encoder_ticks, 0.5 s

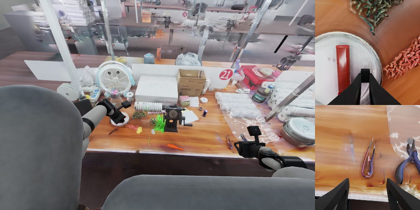R joints 45 46 36 -131 39 43 -11, 389 -390 94, 68 2 -73, 5 -100 1, 50. L joints -23 26 -22 -64 -10 34 -48, 571 267 25, 23 -25 -94, -71 -70 1, 10. Torso joints 700. Base. Camera 69 61 689, 70 -2 -71, 1 -100 4
2555,2569,2453,559,2492,2535,1927,50,1791,2349,1794,1318,1933,2440,1503,10,700,0,0,2048

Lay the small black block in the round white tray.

2555,2569,2453,559,2492,2535,1927,50,1788,2328,1805,1354,1915,2421,1503,23,700,0,0,2048
